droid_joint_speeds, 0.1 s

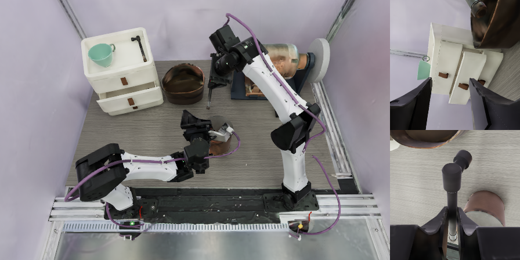R joints 34 118 134 -73 1 39, 384 -28 256, 47 28 -84, -2 -94 -33, 11. L joints -70 88 39 48 -70 77, 267 61 225, 100 -2 -1, -1 -23 -97, 45. Camera -175 30 909, 49 2 -87, -4 -100 -4

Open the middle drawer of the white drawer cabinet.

[0.06, 0.05, 0.02, 0.03, 0.19, -0.45, 1.00, 0.33, -0.18, -0.04, -0.22, 0.23, -0.55, 0.48]
